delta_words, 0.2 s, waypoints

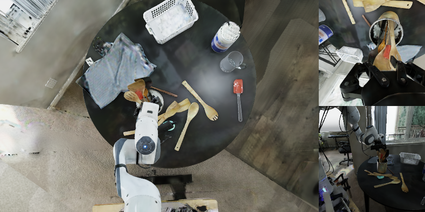R -50 1104 99, -1 84 54, -85 28 -45, 62. Camera 1390, 0 100 7, 100 0 0

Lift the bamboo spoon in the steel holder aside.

R left 41 up 4 near 3 ccw 1 open 8
